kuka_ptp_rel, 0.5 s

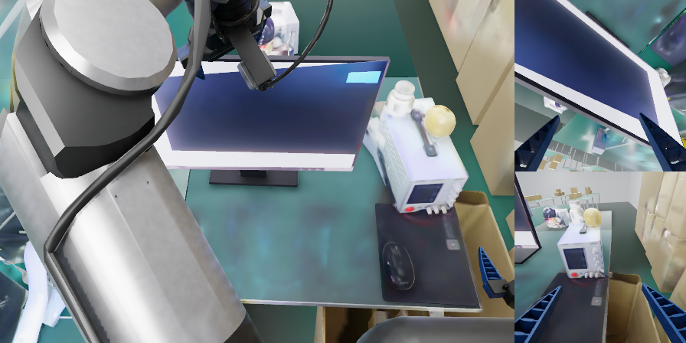R joints 32 -12 7 -116 68 -5 -15, 348 -225 157, 96 11 -25, 11 -99 -3, 101. L joints 57 158 65 -64 -63 -64 31, 577 288 423, 39 4 -92, -55 81 -19, 101. Camera -1 203 864, 60 5 -80, 3 -100 -4

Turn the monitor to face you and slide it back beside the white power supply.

L: PTP_REL {A1 -3.44, A2 -1.82, A3 0.24, A4 -1.43, A5 0.16, A6 -3.21, A7 -0.28}
